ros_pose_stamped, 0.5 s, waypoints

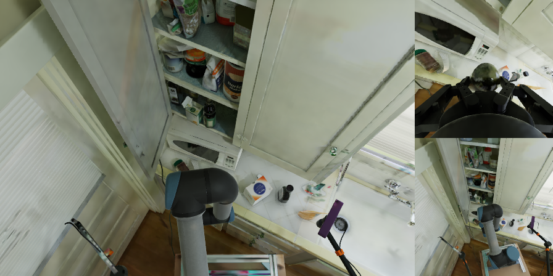R 510 74 303, 48 -46 -75, -19 -89 42, 76. Camera 50 111 1729, 45 0 -89, 0 -100 0
pose: {position: {x: 0.5103, y: 0.0736, z: 0.3027}, orientation: {x: 0.934, y: -0.035, z: 0.266, w: 0.237}}
gripper: {position: 0.0761}

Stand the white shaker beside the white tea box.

pose: {position: {x: 0.4951, y: -0.0111, z: 0.1537}, orientation: {x: 0.923, y: -0.127, z: 0.243, w: 0.269}}
gripper: {position: 0.0404}
